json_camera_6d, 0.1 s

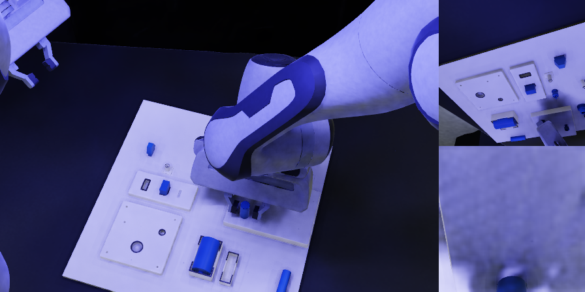R 45 108 1016, -12 83 55, 96 25 -15, 28. L -279 -116 925, 56 74 36, 60 -67 43, 28. Camera 958, 0 -54 -84
{"right": {"position": [0.045, 0.108, 1.016], "rotation": [0.262, -0.507, 0.821, 0.957, 0.247, -0.153], "gripper": 0.028}, "left": {"position": [-0.279, -0.116, 0.925], "rotation": [-0.565, 0.024, 0.825, 0.603, -0.671, 0.432], "gripper": 0.028}}

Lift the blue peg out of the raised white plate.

{"right": {"position": [0.045, 0.110, 1.023], "rotation": [0.262, -0.513, 0.818, 0.958, 0.241, -0.156], "gripper": 0.024}, "left": {"position": [-0.279, -0.116, 0.925], "rotation": [-0.565, 0.024, 0.825, 0.602, -0.671, 0.432], "gripper": 0.030}}
